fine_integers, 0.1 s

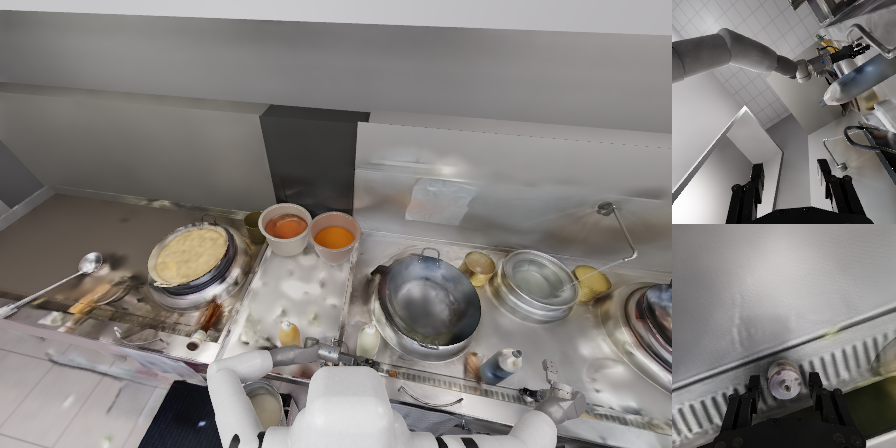R 247 -766 24, 22 -17 -96, -44 -90 6, 47. L 272 -105 264, -25 -96 9, 51 -21 -83, 51. Camera -52 33 1324, 70 2 -71, 3 -100 0
24748,-76641,2448,29226,-6629,3905,4652,27171,-10477,26438,7967,18015,-21333,5103

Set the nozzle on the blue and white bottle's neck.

24846,-76770,1777,29213,-6621,3863,4566,27179,-10475,26436,7972,18013,-21339,5188
